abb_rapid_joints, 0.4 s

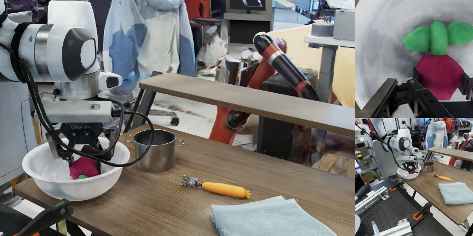R joints 28 38 -1 -120 -2 159 -8, 506 263 29, 1 0 -100, -61 79 0, 51. Camera -37 -376 459, 75 56 -36, 60 -80 0
MoveAbsJ [27.7,37.6,-0.5,-120.3,-2.0,159.2,-8.4], vmax, fine, tool0;
g_MoveTo 51.5;

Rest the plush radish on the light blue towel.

MoveAbsJ [25.9,23.1,-1.8,-126.0,-0.6,149.8,-10.1], vmax, fine, tool0;
g_MoveTo 11.9;
